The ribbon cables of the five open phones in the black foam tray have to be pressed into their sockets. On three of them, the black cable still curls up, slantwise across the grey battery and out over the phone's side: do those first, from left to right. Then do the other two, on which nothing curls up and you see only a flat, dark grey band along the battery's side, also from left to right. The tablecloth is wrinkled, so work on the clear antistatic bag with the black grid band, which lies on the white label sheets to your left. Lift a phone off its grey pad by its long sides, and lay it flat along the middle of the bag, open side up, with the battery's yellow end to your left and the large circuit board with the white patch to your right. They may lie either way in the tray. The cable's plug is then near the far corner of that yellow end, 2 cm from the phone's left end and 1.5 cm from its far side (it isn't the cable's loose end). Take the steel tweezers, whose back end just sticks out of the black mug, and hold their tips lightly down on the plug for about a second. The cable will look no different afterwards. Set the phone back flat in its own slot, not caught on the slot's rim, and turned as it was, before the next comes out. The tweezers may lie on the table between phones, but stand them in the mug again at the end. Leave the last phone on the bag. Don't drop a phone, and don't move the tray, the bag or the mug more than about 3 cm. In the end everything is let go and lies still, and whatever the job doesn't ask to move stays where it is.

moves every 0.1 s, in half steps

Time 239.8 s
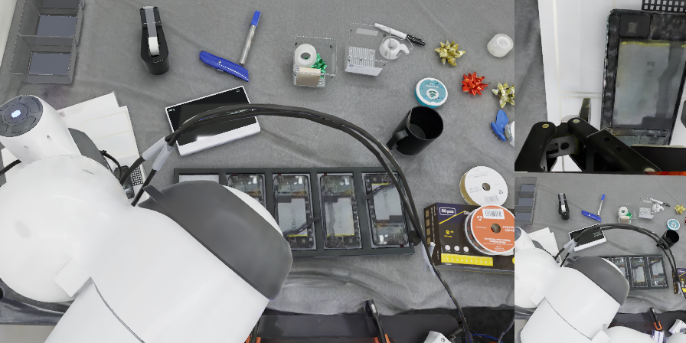C569 R432722319500600500469500595087e490581251

R490516507
R493512504
R497508502
hold
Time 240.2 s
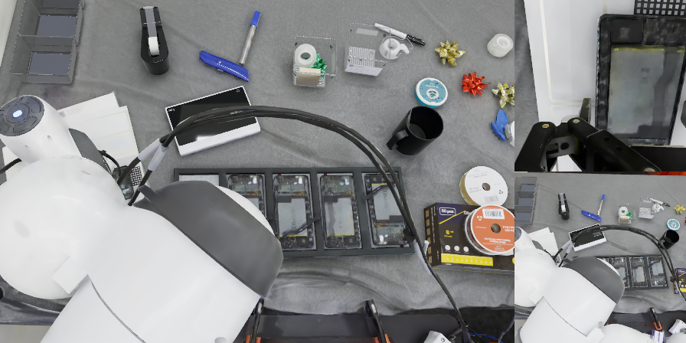C569 R431725320499600500471499596087e489584252

R501496497
R502494496
R504494495
R504496495
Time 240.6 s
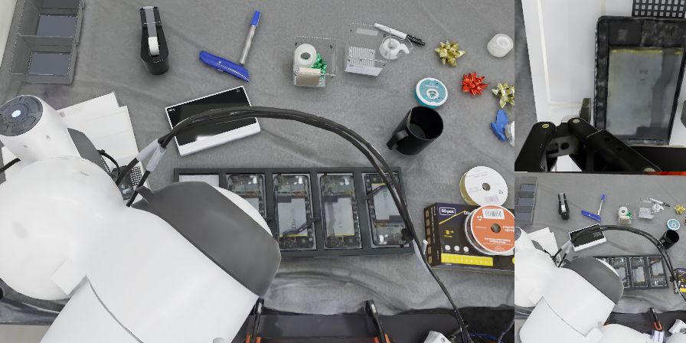C569 R430725320500600500471499596087e489584252

R504496495
R502496496
R502494496
R502494499
R502494499
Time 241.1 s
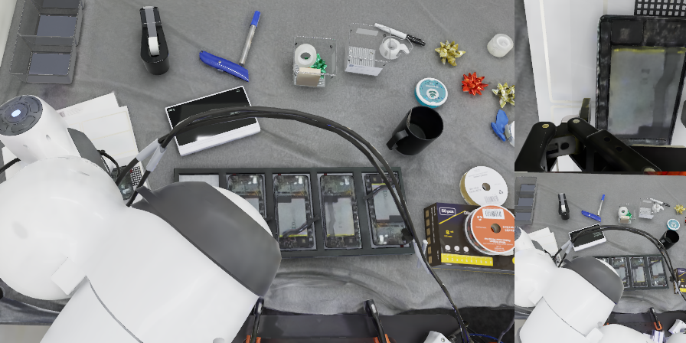C569 R430725320500600500471500596087e489584252

R502496499
R503498498
R503498498
hold
R503500498
R503502498
R503504498
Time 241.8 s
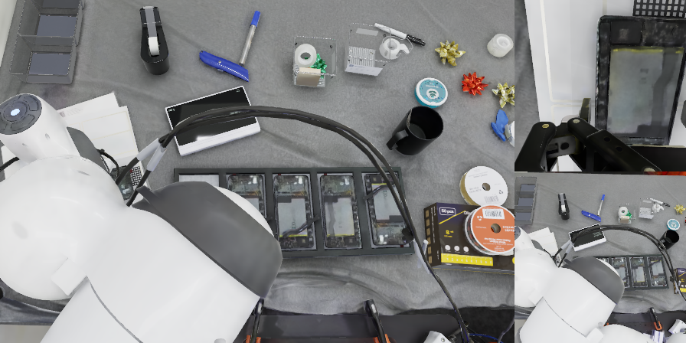C569 R430724320500600500471500596087e489584252

R503504498500500500460
R502504499500500500460
R502502499500500500460
R500502500500500500460
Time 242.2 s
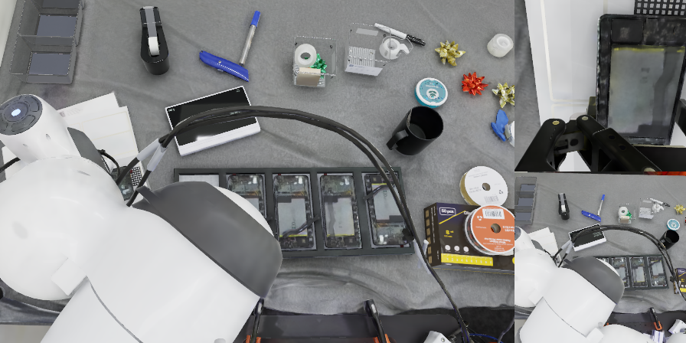C569 R431724320500600500471500596076e489584252

R500502500500500500460
R500502500500500500460
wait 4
R500488500
R500472500
R500444500500486500490
R502416499500474500490
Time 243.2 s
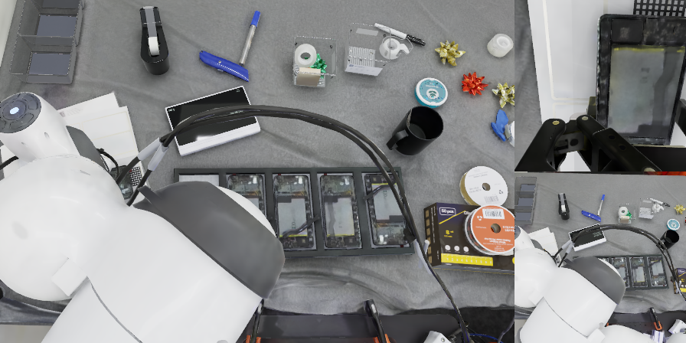C569 R430722320500600500469500595076e490582251

R519406497500458500490
R538410492500448500490
R568434486500442500490
R589458482500442500490
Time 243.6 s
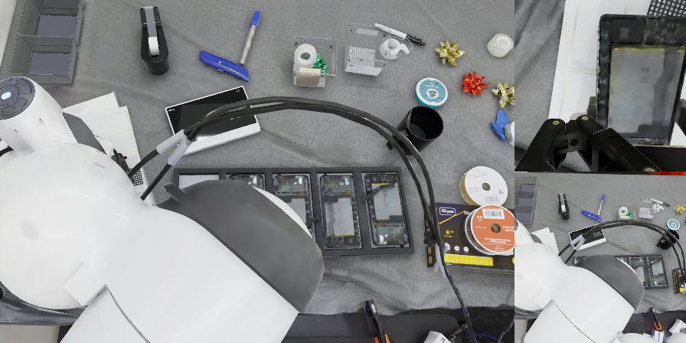C569 R435712319500600499449501586076e495574249

R601476478500442500490
R601484478501442502490
R598486481502442503490
R595484480503442505490
